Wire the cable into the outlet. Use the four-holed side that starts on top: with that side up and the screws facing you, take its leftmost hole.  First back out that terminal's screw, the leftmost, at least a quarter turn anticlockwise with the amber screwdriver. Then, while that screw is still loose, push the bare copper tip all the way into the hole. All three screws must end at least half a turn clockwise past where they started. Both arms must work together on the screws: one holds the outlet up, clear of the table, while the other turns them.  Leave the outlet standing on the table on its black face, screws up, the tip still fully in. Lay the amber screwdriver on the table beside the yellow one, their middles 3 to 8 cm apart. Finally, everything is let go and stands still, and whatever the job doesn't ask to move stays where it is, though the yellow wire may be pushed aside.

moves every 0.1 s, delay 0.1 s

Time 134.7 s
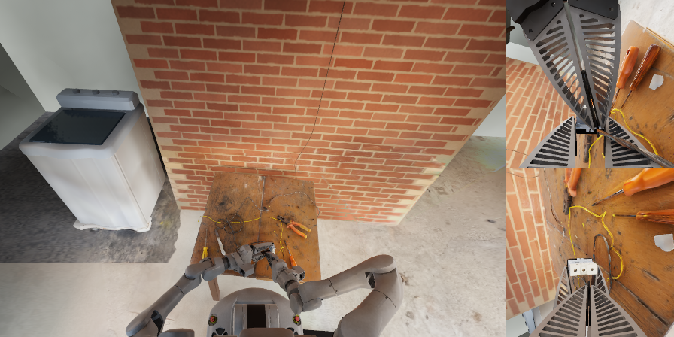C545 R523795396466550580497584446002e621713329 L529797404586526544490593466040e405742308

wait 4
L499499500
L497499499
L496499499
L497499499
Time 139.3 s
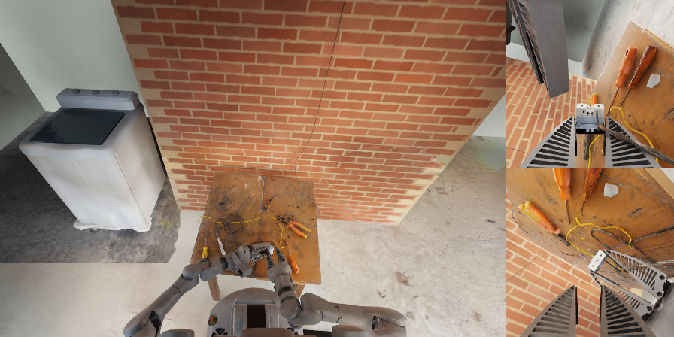C545 R529780392487543590412536470033e617748292 L527796404586525544490593465040e404741307

R517523475485531537500e446540416
R512522476487527535500e454523432
R507515482491522532500
R507510487494520530500
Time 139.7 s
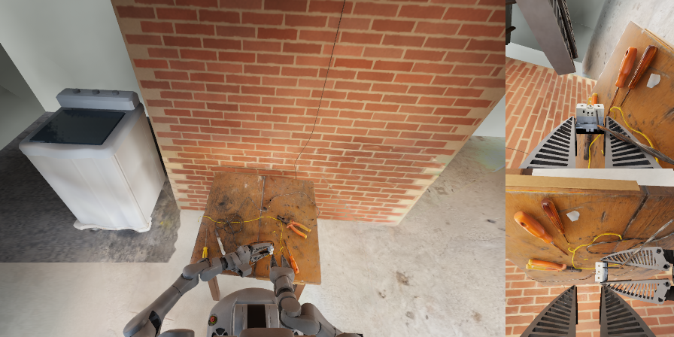C545 R535784387498553585401488505033e600762264 L527796404586525544490593465040e404741307

R509510487495519530500e469497447
R510512486496518531500e467492441
R513518481497517532500
R516521480499515533500
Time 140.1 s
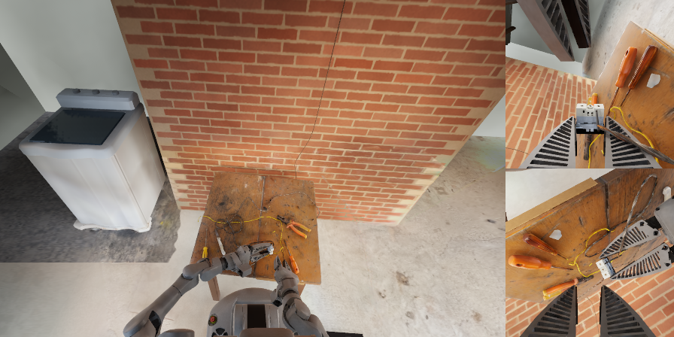C545 R539786384496555584420448530033e590759244 L527796404586525544490593465040e404741307

R519525478500514533500
R521526477501514532500
R519525478501513532500
R517523481501513532500
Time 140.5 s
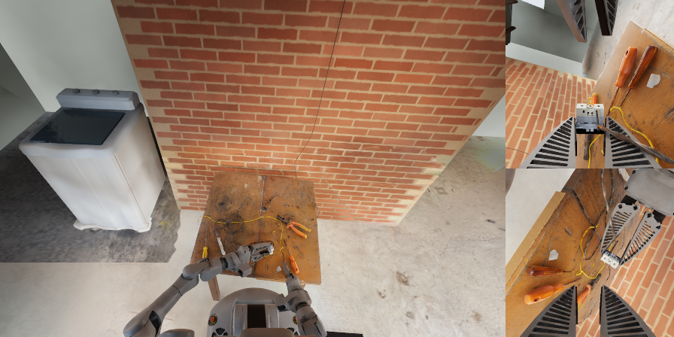C545 R545791378486547587461416539033e588747224 L527796404586525544490593465040e404741307

R514520484501512532500
R512517487501512532500
R508514489501511532500
R505513490502510532500
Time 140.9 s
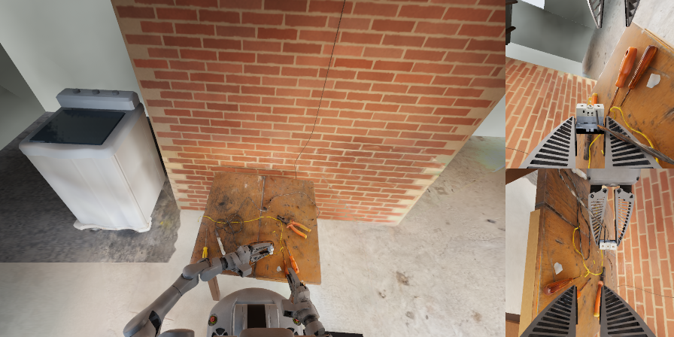C545 R549797373481536591512409539033e585740216 L527796404586525544490593465040e404741307

R503511492502510533500
R501510493502509533500e494503501
R500507495502509533500e495506504
R499506497503509533500
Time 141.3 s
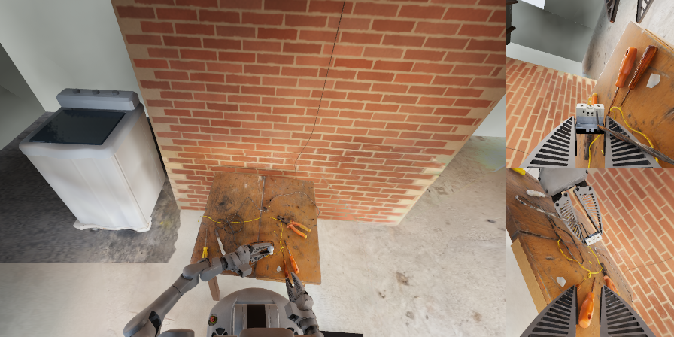C545 R550801370480524595559425531033e581740215 L527796404586525544490593465040e404741307

R498505497503509533500
R499505498503509533500
R499506498503510534500
R499507499503510534500
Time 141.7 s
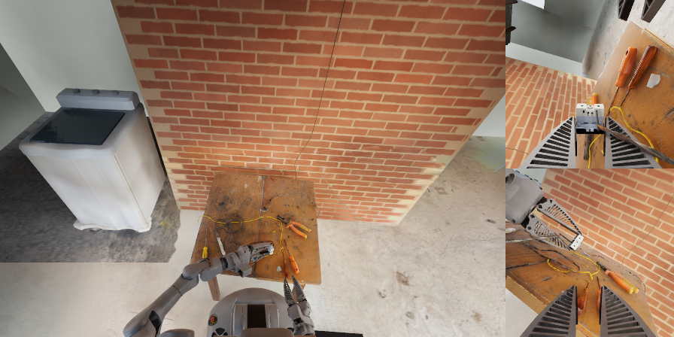C545 R549804369484512598590462519033e576745218 L527796404586525544490593465040e404741307

R500517500503508529500
R501527500503507524500
R501517502502504512500
R501503504502501503500
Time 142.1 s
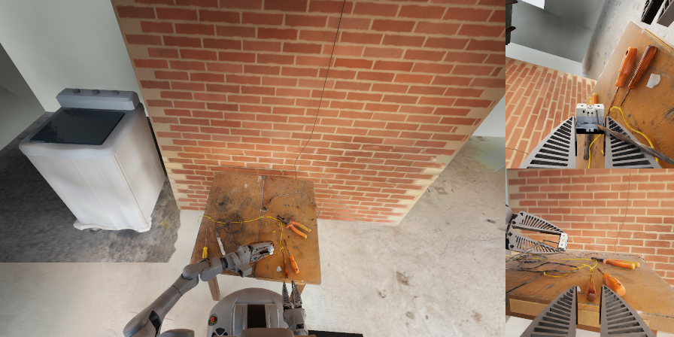C545 R549812367492505600600498508033e570752225 L527796404586525544490593465040e404741307

R501499501
hold
hold
hold
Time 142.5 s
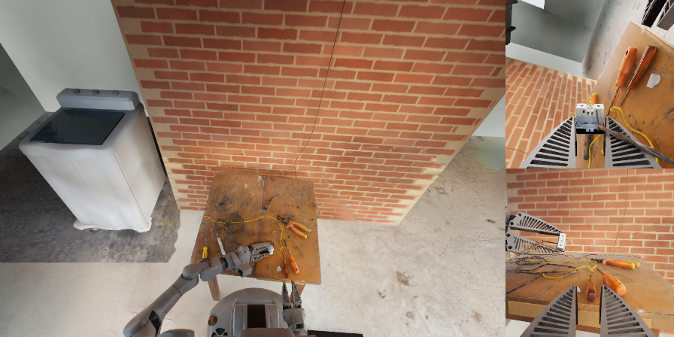C545 R549812368492503600600499508033e569753227 L527796404586525544490593465040e404741307

R501503506
R502508513
R502508517
R501506518
R500505518
